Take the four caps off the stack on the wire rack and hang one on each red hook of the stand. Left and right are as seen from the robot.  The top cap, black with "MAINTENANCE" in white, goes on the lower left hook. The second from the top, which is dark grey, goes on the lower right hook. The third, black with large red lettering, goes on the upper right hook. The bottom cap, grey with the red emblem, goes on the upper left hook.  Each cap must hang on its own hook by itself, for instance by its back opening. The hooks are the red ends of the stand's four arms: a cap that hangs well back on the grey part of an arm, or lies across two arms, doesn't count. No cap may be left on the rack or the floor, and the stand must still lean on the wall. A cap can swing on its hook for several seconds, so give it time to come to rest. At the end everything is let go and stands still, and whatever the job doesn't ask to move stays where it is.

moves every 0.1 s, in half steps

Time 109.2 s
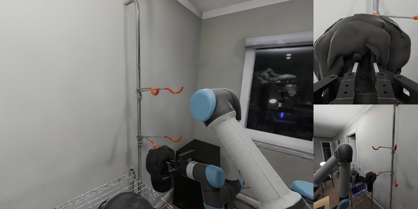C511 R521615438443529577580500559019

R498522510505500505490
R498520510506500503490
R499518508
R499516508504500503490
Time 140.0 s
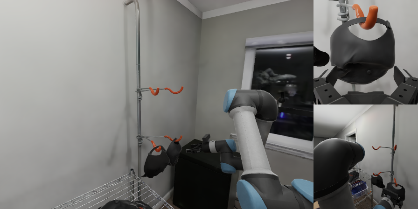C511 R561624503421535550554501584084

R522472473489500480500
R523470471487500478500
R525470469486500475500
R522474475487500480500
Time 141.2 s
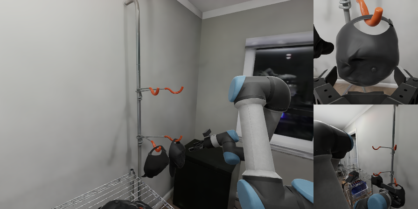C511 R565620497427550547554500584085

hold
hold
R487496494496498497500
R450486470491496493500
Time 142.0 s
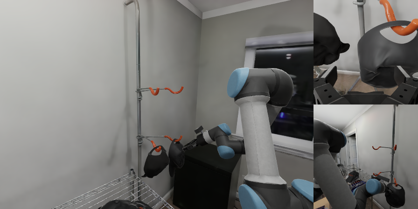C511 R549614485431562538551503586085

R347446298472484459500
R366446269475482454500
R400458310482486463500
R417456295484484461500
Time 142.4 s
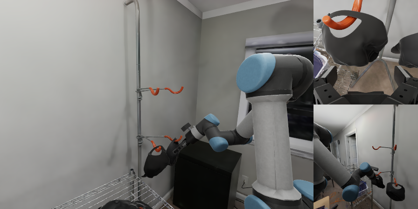C511 R533608462441576527546504589085

R439462304487486464500
R457468333491488468500
R474478379494490477500
R486488423496494485500
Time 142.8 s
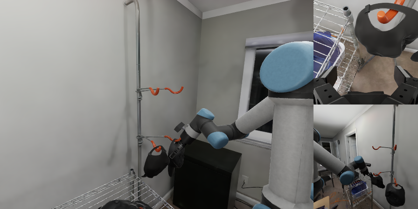C511 R527604442451584521542502591085

R492494458499496492500
R495498479
R496500489
R497502493
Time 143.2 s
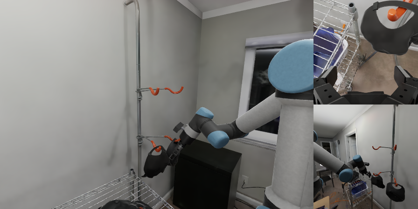C511 R527603438453586520541501591085

R497502495
hold
hold
hold
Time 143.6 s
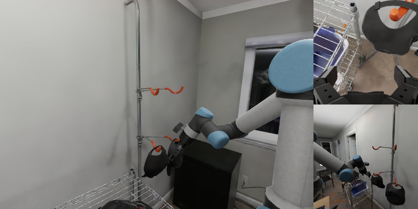C511 R526603438453586520541501591085

hold
R490500498498500500500
R463500488490500496500
R422502468483498489500
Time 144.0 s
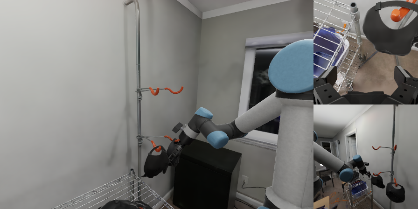C511 R525603437453586519541502591085

R376500440475498480500
R331500403468496471500
R295498363466496460500
R332496381475496468500
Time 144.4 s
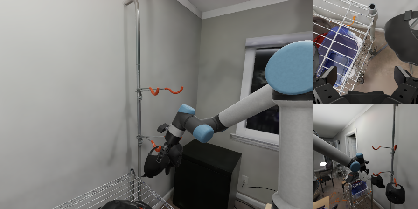C511 R507604427462592507540509591085

R321494347478496462500
R321490312482496457500
R358492344487496464500
R355488311492496460500
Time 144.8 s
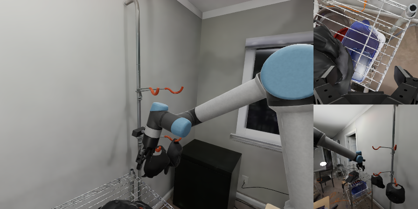C511 R486603408477597499540510591085

R366486293498496459500
R375484278502494460500
R406486323503496468500
R426488341504496472500
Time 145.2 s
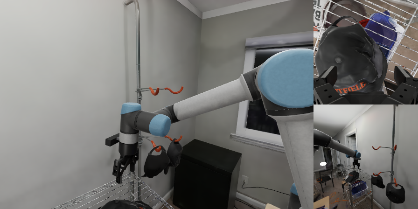C511 R473601387491600498540505592085

R450490381505496481500
R468494418504498486500
R481496451503498492500
R490498474
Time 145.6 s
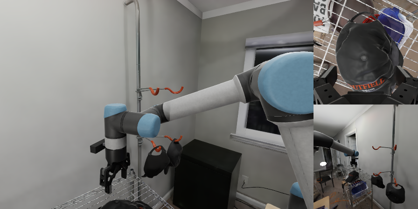C511 R467600373499600500539500592085

R494500489
R497500495
hold
hold
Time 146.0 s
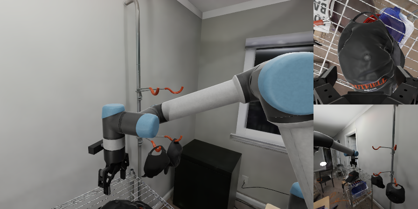C511 R466600372500600500538500592085

hold
hold
hold
R502512500500500500470
R502524500500500500470
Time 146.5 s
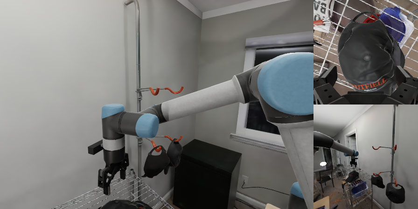C511 R466600372500600500538500592085

R504536501500500500470
R506544501
R506548503500498500480
R506546503500498500495
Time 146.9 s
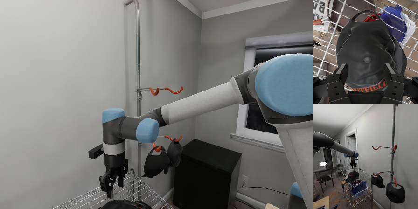C511 R466605372500600500538500592055

R506544503
R506534503
R506530503
R504528503
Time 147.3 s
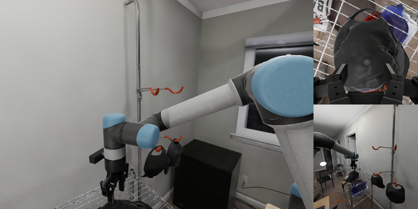C511 R467609372500600500537500593055

R504528503
R503528505
R503528505
R503526505
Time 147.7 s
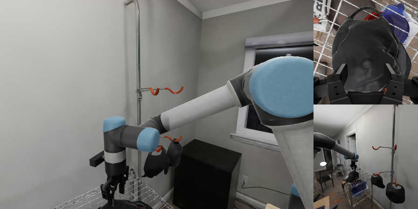C511 R467612372500600500537500593055

R504524503
R504522503
R504518503
R504516503
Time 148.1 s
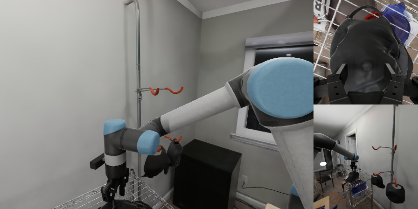C511 R467614372500600500537500593055

R504516503
R501514504
R501514504
R501512504
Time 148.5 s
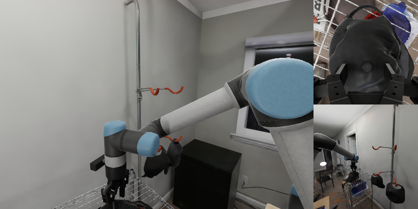C511 R467616372500600500537500593055

R502512502
R504512503
R504512503
R504512503
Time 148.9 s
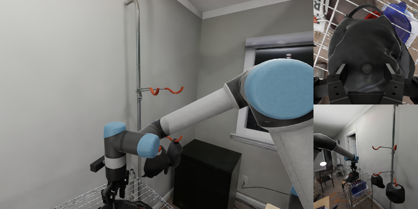C511 R467617372500600500537500593055

R502512502
R502512502
R502512502
R502512502
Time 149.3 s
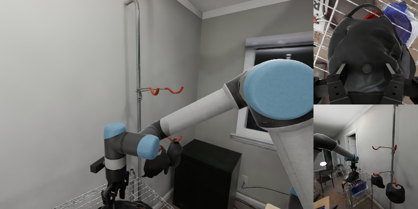C511 R467618372500600500537500593055

R502510502
R504510503
R504508503
R504506503
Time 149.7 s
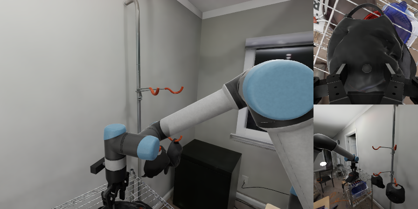C511 R467618372500600500537500593055

R504506503
R504504503
R502504502
R502502502
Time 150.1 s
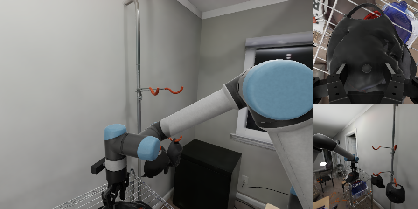C511 R467619372500600500537500593055

hold
hold
hold
R500500500500498500460
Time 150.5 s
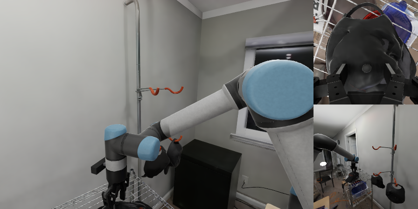C511 R467619372500600500538500593055

R500500500500498500460
R500500500500498500460
hold
R500500500500500500460
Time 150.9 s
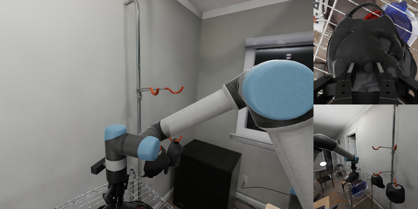C511 R467619372500600500537500593025

R500500500500500500470
R500500500500500500480
R500500500500500500481
R500500500500500500482
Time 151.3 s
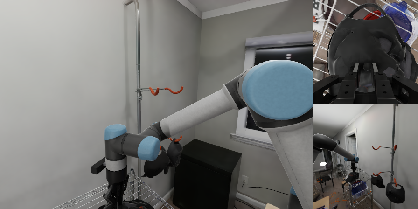C511 R467619372500600500537500593017

R500500500500500500483
R500500498500500500484
R500500498500500500484
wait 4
R502488500
R504476501
R506464501
R508454503
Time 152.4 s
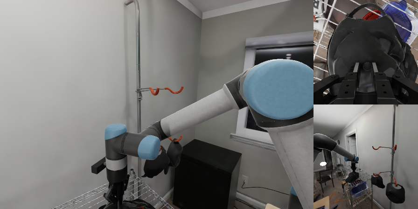C511 R468618372500600500537500593017

R505450505
R505446505
R505444507
R505442507
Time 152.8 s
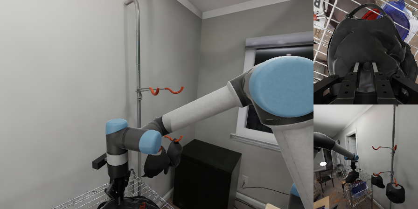C511 R469613372501600500537500593017

R505440507
R505442507
R503454507
R499464506
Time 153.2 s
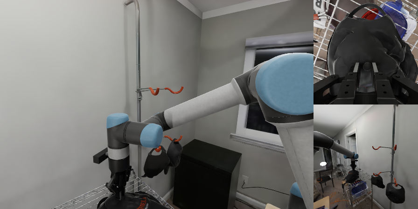C511 R470608372501600500537500593017

R497474506
R497480506
R497484506
R497486506
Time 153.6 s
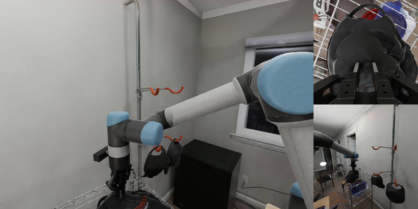C511 R471607373501600500537500593017

R495488503
R497490504
R498494502
hold
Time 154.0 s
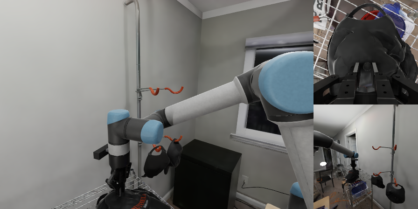C511 R470605373500600500537500593017

hold
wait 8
R506492513500502502490
R524458552499502508490
R556410608497504518490
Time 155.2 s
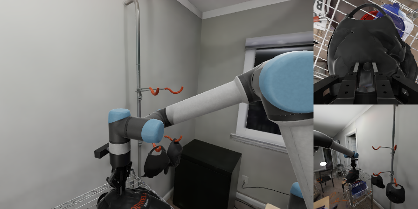C511 R471604375499600500537501593017

R599354667499506530490
R590370648500506526490
R630336678503508535490
R605374634504506527490
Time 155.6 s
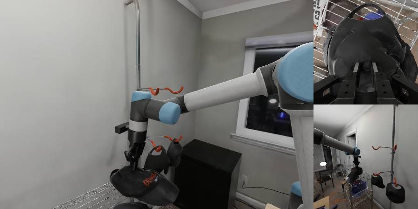C511 R482588394488599499539505592017

R648344657509506534490
R619380618510504528490
R665350635517506535490
R630386599514506526490
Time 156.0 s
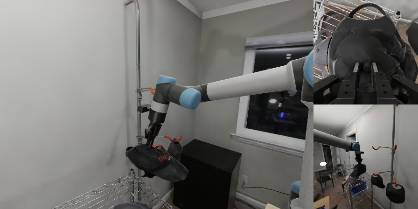C511 R498571410475597503540507591017

R673362610523506532490
R702352604531508533490
R670380581528506527490
R682380569534506528490
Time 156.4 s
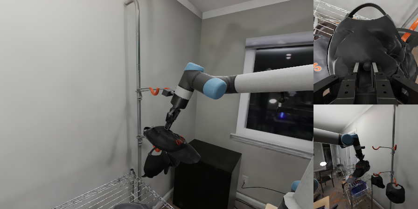C511 R519555423463592514542504591017

R674392551537506524490
R662404537537506520490
R632424525532504515490
R589450514523504510490
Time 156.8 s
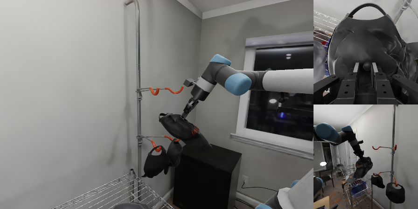C511 R538544428456585527544495589017

R551470508514502504490
R528484504508502503490
R514492502
R506496501
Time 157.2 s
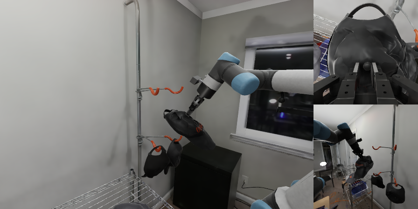C511 R543541429455584531545492589017

hold
hold
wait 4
R504494513
R514478551498504510490
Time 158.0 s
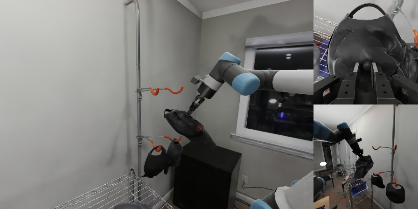C511 R543541429454583532546491589017

R533454602501508520490
R562426661503514533490
R597400707507518544490
R588416676507516535490
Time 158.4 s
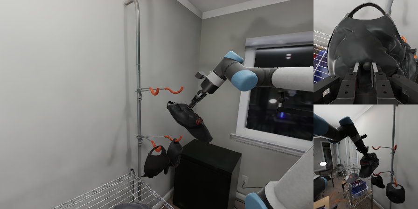C511 R549533445446577535550496586017

R618404688512516538490
R639400686517518537490
R615420643514514528490
R623420634516514529490
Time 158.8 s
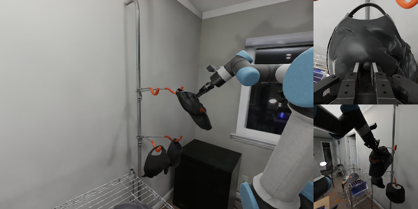C511 R563522466438566543556499583017

R604436601513512522490
R576456571510508516490
R550472544507506509490
R527484524503502505490
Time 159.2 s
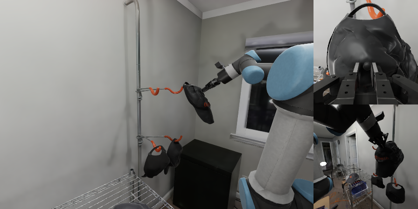C511 R573516476436559548560500580017

R512492514
R507496507
R503498505
hold
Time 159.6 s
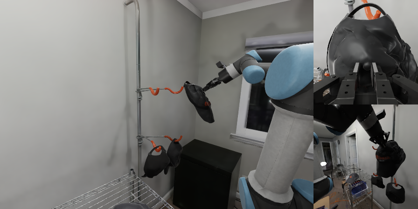C511 R574516477435559549560500580017

hold
hold
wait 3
R495502509
R491504521
